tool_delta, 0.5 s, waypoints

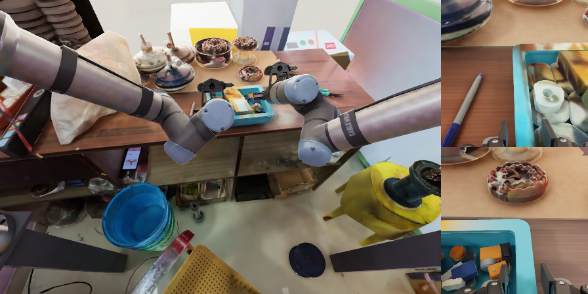R 186 494 636, -11 66 75, 99 0 14, 38. L -34 491 535, -10 65 75, 99 0 13, 38. Camera 895, 0 81 59, 100 0 0

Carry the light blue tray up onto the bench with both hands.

R515500473501500499510 L514499475500500500509
